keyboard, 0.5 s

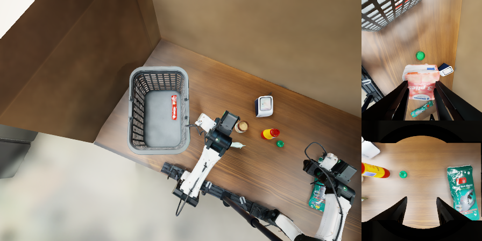R 667 1009 -38, 19 91 36, 89 0 -46, 62. L 172 899 136, 12 93 34, 53 -35 77, 43. Camera 1199, 0 98 19, 100 0 0

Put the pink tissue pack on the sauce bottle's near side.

L> d50 f32 s14 k2 e5 j2 x43
